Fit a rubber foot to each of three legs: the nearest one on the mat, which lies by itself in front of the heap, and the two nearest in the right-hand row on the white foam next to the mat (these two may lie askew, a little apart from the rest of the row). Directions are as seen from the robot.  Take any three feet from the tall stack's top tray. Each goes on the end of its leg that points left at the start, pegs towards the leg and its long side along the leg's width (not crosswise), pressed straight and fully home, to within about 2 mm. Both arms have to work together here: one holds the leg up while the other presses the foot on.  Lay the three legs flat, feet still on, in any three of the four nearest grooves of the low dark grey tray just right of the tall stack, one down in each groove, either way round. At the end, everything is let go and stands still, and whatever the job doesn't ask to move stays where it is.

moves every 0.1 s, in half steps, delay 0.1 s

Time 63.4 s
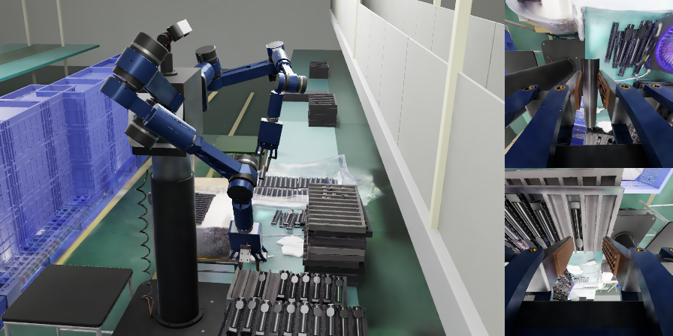C520 R496697584506588546401499515040 L507674725484599500598516490020

L493490491
hold
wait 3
R504500504
R512500519502500502500
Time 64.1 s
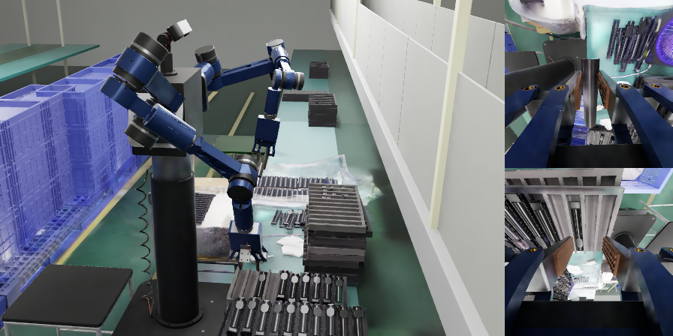C520 R496696584506588546401499515040 L506672723485599501598516489020

R522498538506500503500
R532496557508500503500
R540492574508500503500
R546488592508498503500
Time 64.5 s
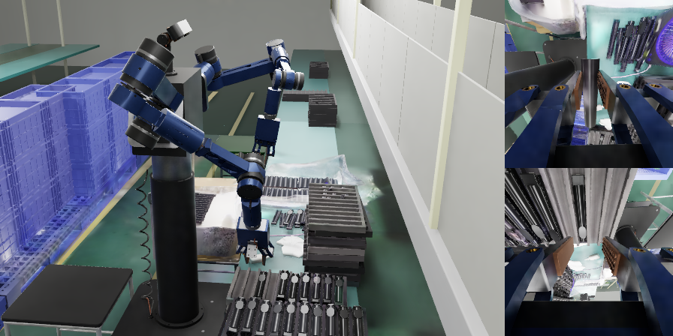C520 R501696593505586550401496516040 L506672723485599501598516489020

R550482607509498505500
R549476619509498505500
R544470634509496505500
R539462643509494507500
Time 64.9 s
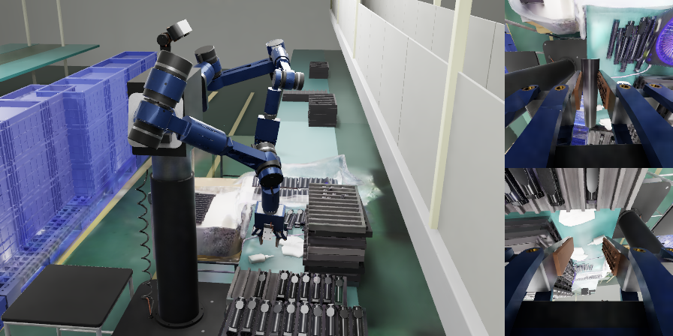C520 R512692617501583555402491516040 L506672723485599501598516489020

R530458648507494507500
R522454649503494506500
R510452650500492504500
R502448647500494502500
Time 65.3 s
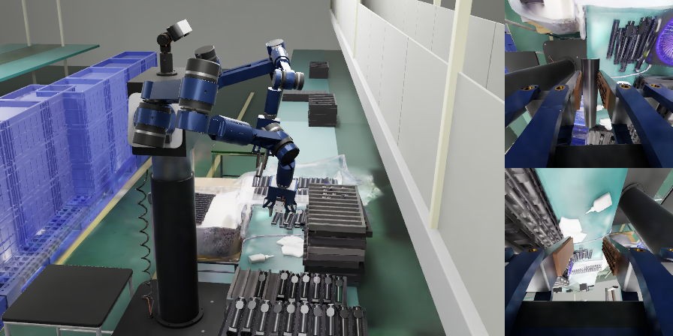C520 R519683647495581558402485513040 L506672723485599501598516489020

R489450642498494502500
R478452633496494502500
R471456622496494500500
R464462612496496500500
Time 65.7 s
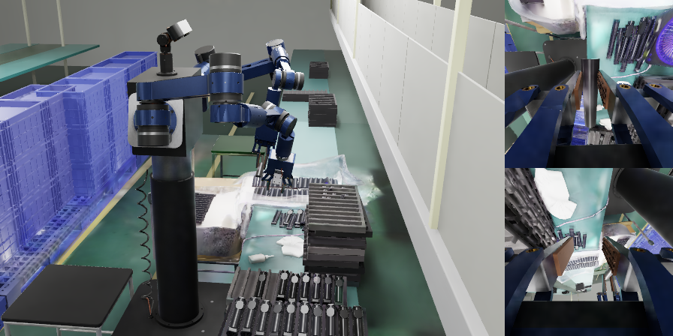C520 R516673676492582556402483511040 L506672723485599501598516489020

R460468597494498501500
R461474583494496499500
R463478570496496498500
R468486554496498498500
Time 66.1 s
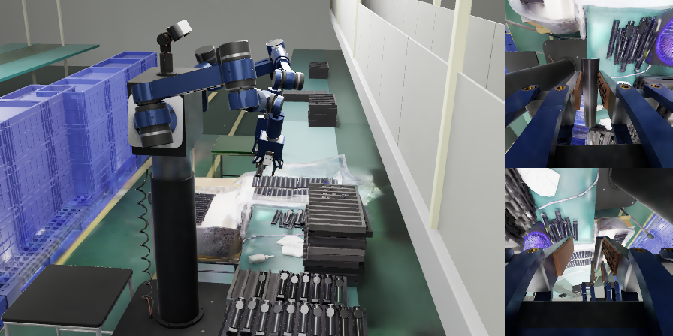C520 R509666696491585553402483511040 L506672723485599501598516489020

R476490537
R486494520
R497498506
hold
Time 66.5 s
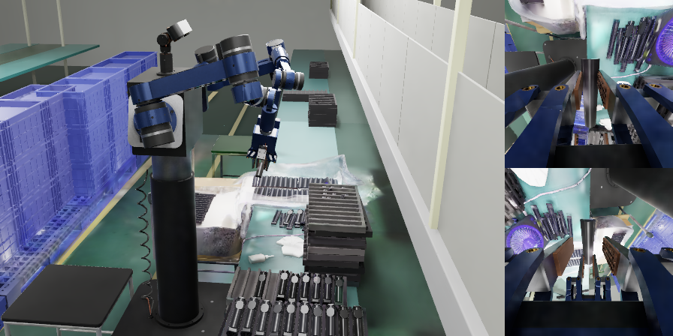C520 R504664702491586551402484511040 L506672723485599501598516489020

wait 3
R496516502
R489546507
R487552507
R490526503
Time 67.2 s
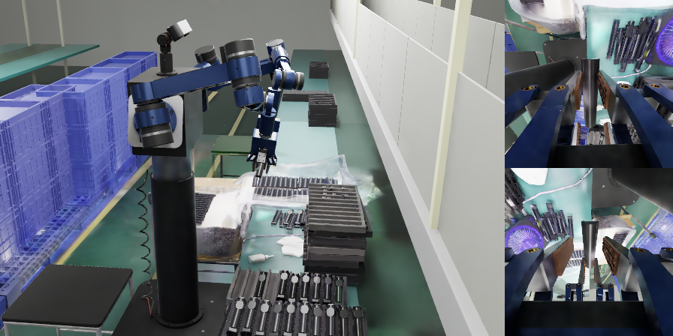C520 R504669704492586551402485511040 L506672723485599501598516489020

R496506500
hold
hold
hold
R500500500500500500460
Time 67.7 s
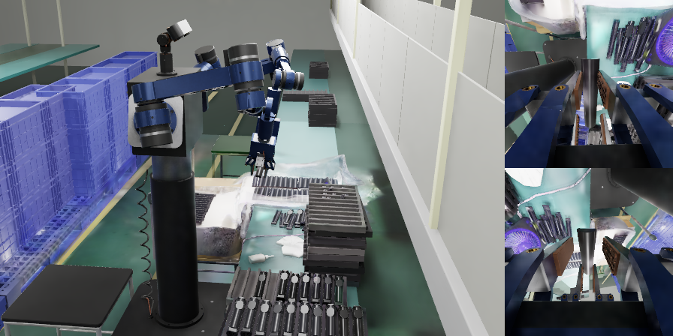C520 R503672704492586551402484511040 L506672723485599501598516489020

R500500500500500500460
R500500500500500500472
R500500500500500500481
R500500500500500500481
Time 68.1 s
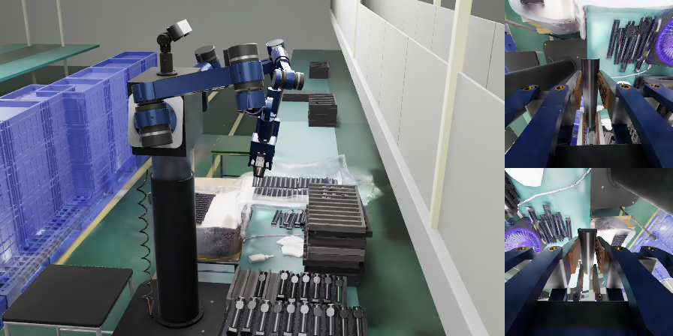C520 R503672704492586551402484511020 L505672723484599501598516489020

R500500500500500500481
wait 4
L500500500500500500514
L500500500500500500508
L500498500500500500506
L502498500
L504488502
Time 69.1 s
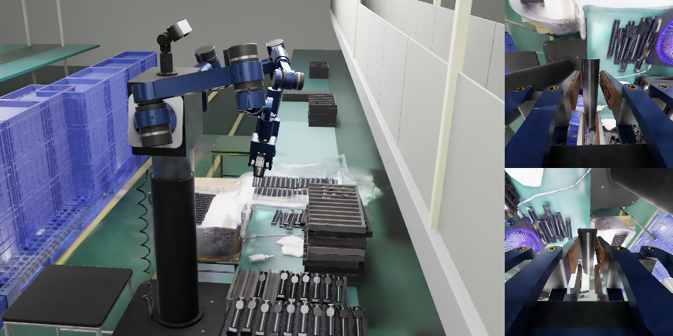C520 R503672704492586551402484511020 L505672723484599501598516489027

L506476501
L508462499
L510450497
L506470497
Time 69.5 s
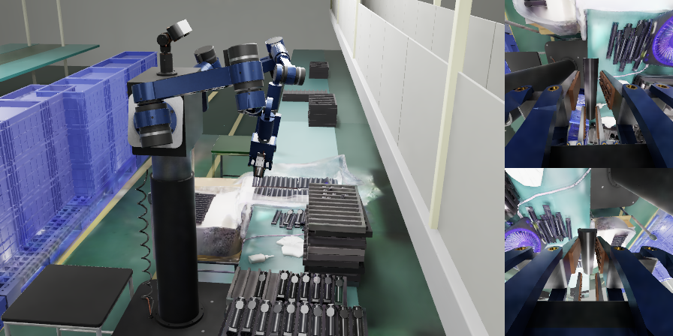C520 R503672704492586551402484511020 L506666723484599502598516489027

L502492500
hold
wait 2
R501504486498496496490
R499514450497486486490
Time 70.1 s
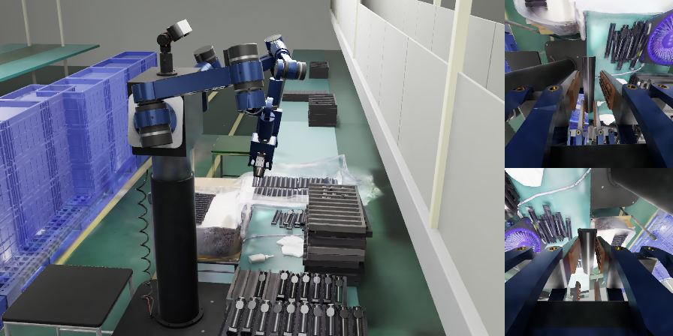C520 R503672704492586551402485510020 L507663723485599501598515489027

R497522414495476474490
R491524394492472467490
R485520397492472467490
R483512417493476473490
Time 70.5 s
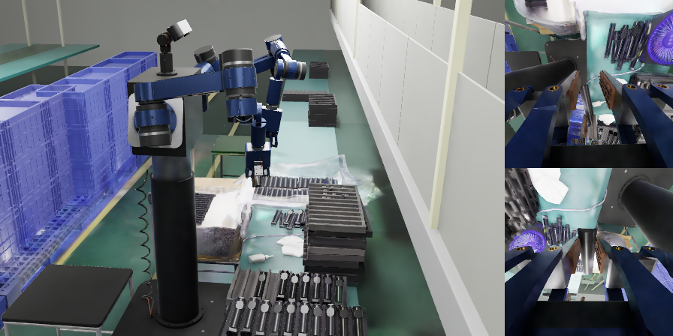C520 R501676686501589546401506491020 L507663723485599501598515489027

R488506447496486482490
R500502480499496494490
R502500496
hold
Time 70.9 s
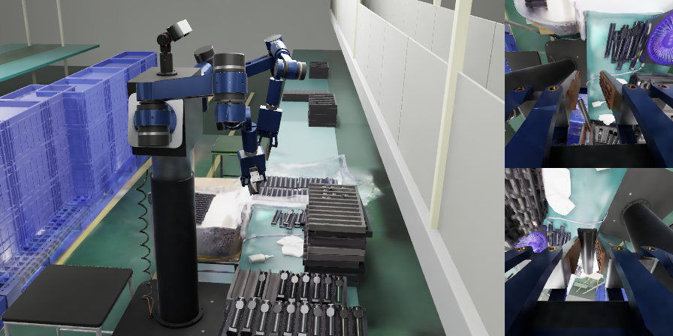C520 R499677676506589544403516482020 L507663723485599501598515489027

hold
hold
L503502492498500500500
L513502472492500505500
L525504447487502507500
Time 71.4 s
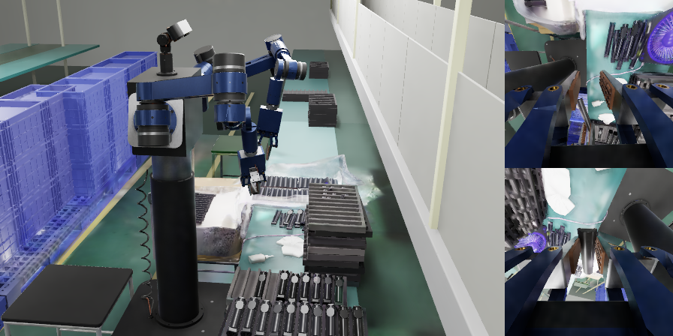C520 R499677676506589544403516482020 L508663721484599500598516489027

L540508425481502508500
L555510408475500511500
L572510400473498509500
L591514396468498505500
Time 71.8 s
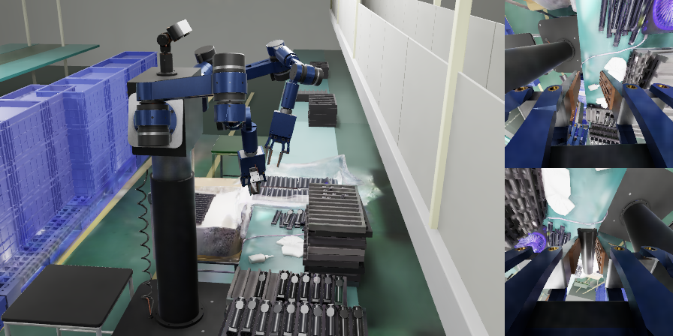C520 R499677676506589544403516482020 L519664704477596484597520484027

L606518396466496502500
L619520407468494497500
L624524420471492493500
L624526437473492491500
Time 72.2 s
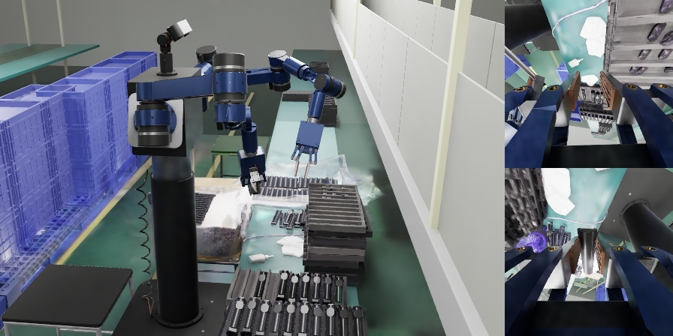C520 R499677676506589544403516482020 L542667682478589460597515482027

L620526453477492488500
L611528470483490488500
L593524482487492489500
L568518493491494491500
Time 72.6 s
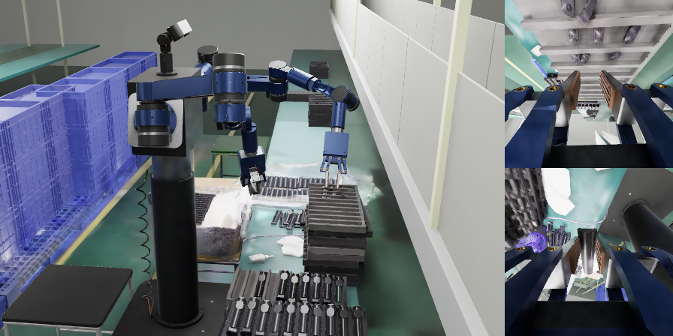C520 R499677676506589544403516482020 L567673673489583445599504485027

L538512498493496495500
L512506499
hold
hold
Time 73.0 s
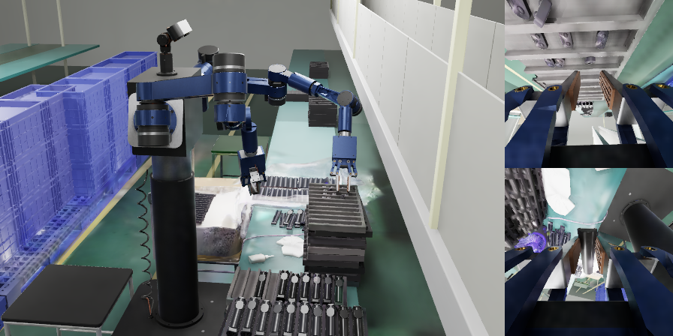C520 R499677676506589544403516482020 L574675672493580441599500488027

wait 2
L500512500
L498534504
L498538504502500500500
L498518502
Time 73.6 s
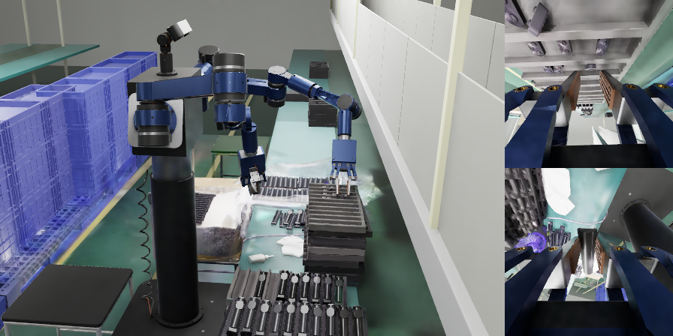C520 R499677676506589544403516482020 L574679673493580441599500488027

hold
hold
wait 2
L500500500500500500495
L500500500500500500495
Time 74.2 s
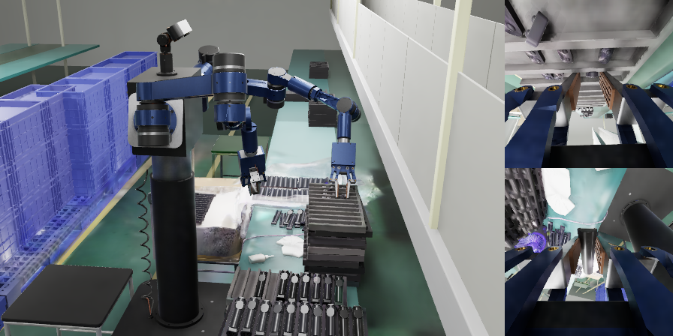C520 R499677676506589544403516482020 L574681673493581442599500488027

L500500500500500500489
L500500500500500500489
L500500500500500500490
L500500500500500500493
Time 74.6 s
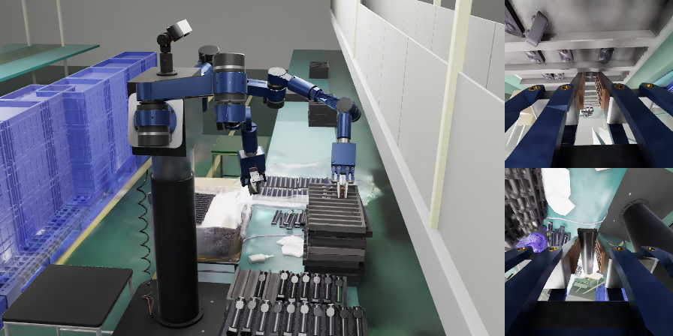C520 R499677676506589544403516482020 L574681673493581442599500488013

L500500500500500500493
L500500500500500500495
L500500500500500500505
hold
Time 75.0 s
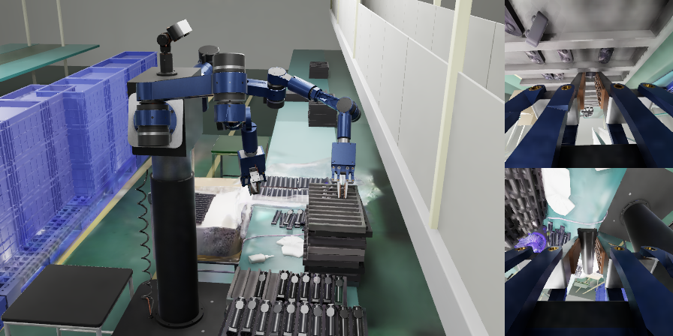C520 R499677676506589544403516482020 L574681673493581442599500488013

hold
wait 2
L500492500
L498484500
L500480502
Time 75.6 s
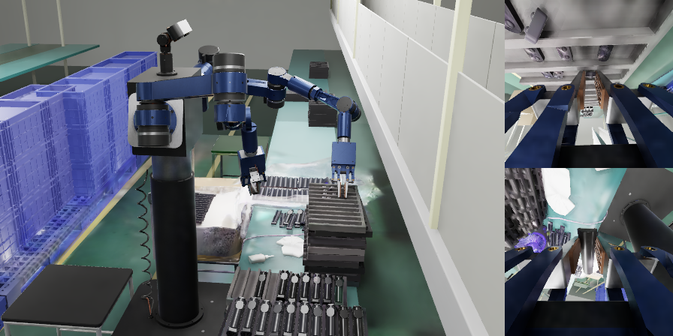C520 R499677676506589544403516482020 L574680672493581441599500488013

L500478502
L502476500
L502474500
L500484500
